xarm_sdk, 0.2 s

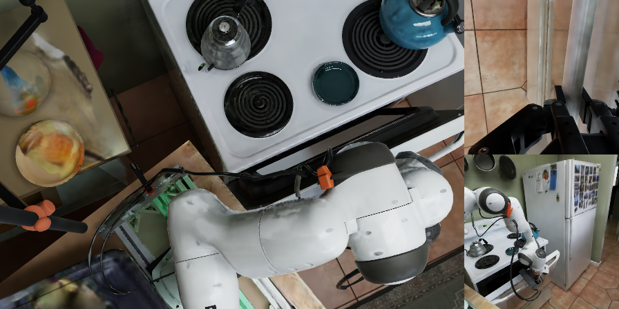R 443 -148 -124, 11 37 -92, 23 89 39, 18. Camera 58 -16 1229, 12 15 -98, 77 -64 0
arm.set_servo_cartesian([443.4, -147.9, -123.6, 157.3, 0.6, 165.4])
arm.set_gripper_position(178)

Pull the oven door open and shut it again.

arm.set_servo_cartesian([465.6, -82.4, -97.7, 156.9, 0.3, 165.4])
arm.set_gripper_position(1)
